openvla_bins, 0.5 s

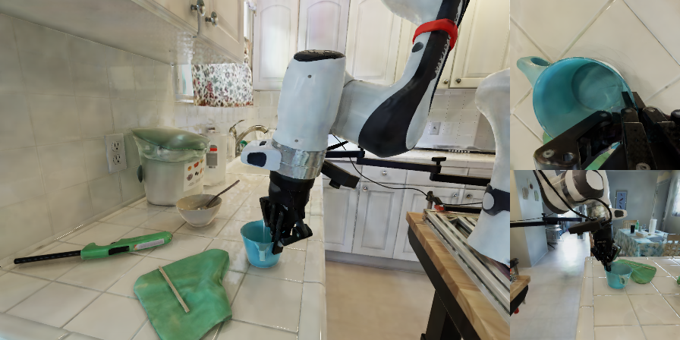R 42 149 490, -13 90 42, 51 42 -75, 4. Camera 311, 1 -97 -23

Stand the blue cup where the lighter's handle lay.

130 119 124 128 129 128 92
